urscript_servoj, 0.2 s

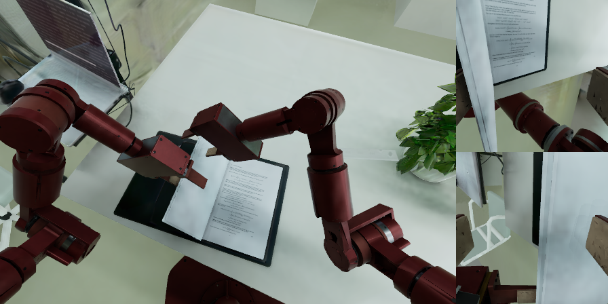R joints 145 -110 -103 -83 30 96 51, 448 71 227, 21 70 -68, -19 -65 -73, 74. L joints 34 96 -56 -105 -64 111 -59, 351 88 219, -18 -61 -77, -22 -74 64, 74. Base. Head 0 62. Camera 179 0 690, 47 0 -88, 0 -100 0
servoj([2.5249, -1.9131, -1.7955, -1.4516, 0.5308, 1.6752, 0.8820]) # right
rq_move(0) # right
servoj([0.6006, 1.6670, -0.9800, -1.8389, -1.1245, 1.9379, -1.0226]) # left
rq_move(0) # left
set_base([0.000, 0.000, 0.0000])
set_head([-0.0001, 1.0814])

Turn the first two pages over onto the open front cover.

servoj([2.5515, -1.8845, -1.8327, -1.4603, 0.5644, 1.6948, 0.9390]) # right
servoj([0.6006, 1.6373, -0.9835, -1.8413, -1.1437, 1.9310, -1.0089]) # left
set_base([0.000, 0.000, -0.0001])
